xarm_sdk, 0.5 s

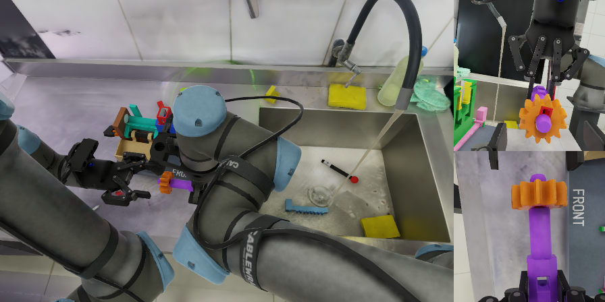R 314 117 392, 2 13 -99, 100 -8 1, 29. L 322 234 387, -6 -100 1, -98 6 20, 75. Camera 73 10 1020, 47 8 -88, 9 -100 -4
right.set_servo_cartesian([313.8, 116.5, 391.6, 179.4, -7.3, 85.7])
right.set_gripper_position(282)
left.set_servo_cartesian([321.7, 234.0, 386.6, 85.9, -78.4, 0.5])
left.set_gripper_position(729)

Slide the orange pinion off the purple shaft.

right.set_gripper_position(1)
left.set_servo_cartesian([319.9, 207.4, 386.0, 85.2, -79.4, 0.6])
left.set_gripper_position(728)
